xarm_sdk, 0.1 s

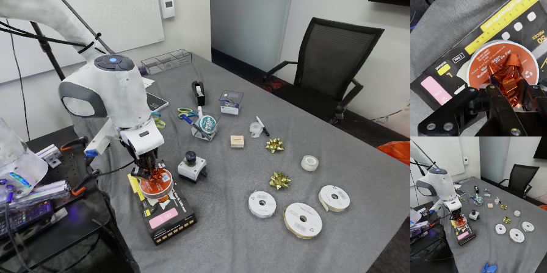R 336 -301 120, -1 0 -100, 70 71 -1, 26. Camera 261 -724 622, 40 62 -67, 82 -57 -4
arm.set_servo_cartesian([336.4, -301.1, 120.3, -179.4, -0.4, 135.4])
arm.set_gripper_position(252)

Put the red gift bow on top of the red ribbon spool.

arm.set_servo_cartesian([341.3, -302.2, 109.4, -179.7, -0.5, 135.0])
arm.set_gripper_position(63)
